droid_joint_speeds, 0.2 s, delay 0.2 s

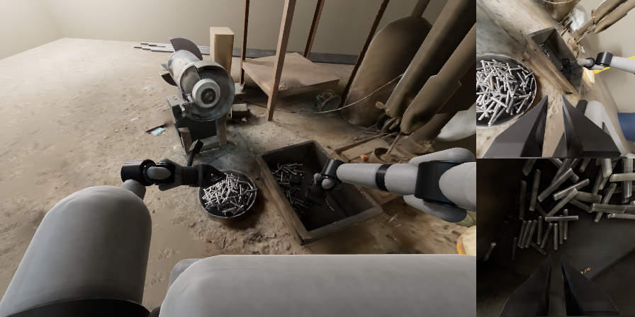R joints -41 27 -71 -54 20 33 -31, 487 -233 50, 4 7 -100, 86 -52 0, 15. L joints 12 33 8 -125 45 67 -39, 466 117 247, 32 -83 -45, -48 -56 68, 23. Torso joints 12. Base. Camera 65 59 748, 69 0 -72, 0 -100 0

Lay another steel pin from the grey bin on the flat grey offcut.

[0.08, -0.11, 0.07, 0.21, -0.15, -0.11, -0.03, 0.83, 0.00, 0.00, 0.00, 0.00, 0.00, 0.00, 0.00, 0.74, 0.000, 0.000, 0.000, 0.00]
